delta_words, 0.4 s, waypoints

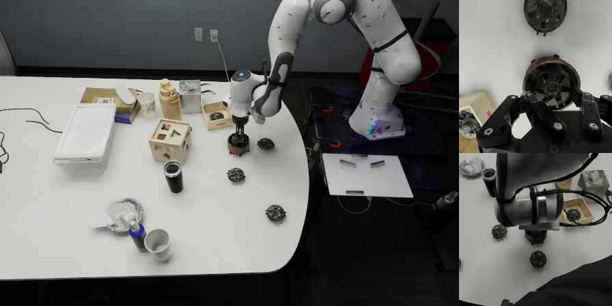R 47 1066 970, 0 100 0, -4 0 -100, 59. Camera 1140, 0 77 64, 100 0 0

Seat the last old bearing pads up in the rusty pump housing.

R left 4 down 10 tipaway 0 close 40
